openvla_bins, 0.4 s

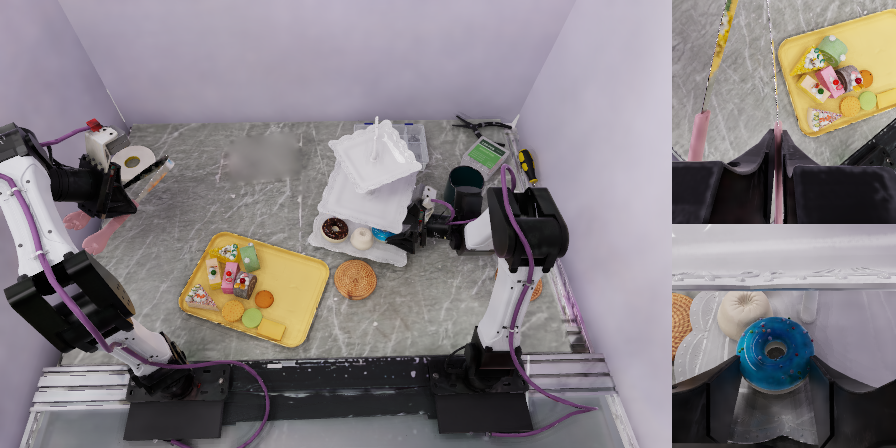R 136 13 1055, -95 -11 28, 25 -81 52, 58. L -392 -35 819, 49 -3 87, 80 41 -44, 5. Camera 941, 2 -53 -85

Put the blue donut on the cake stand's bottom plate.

128 128 128 128 128 129 221 128 128 128 128 128 128 0
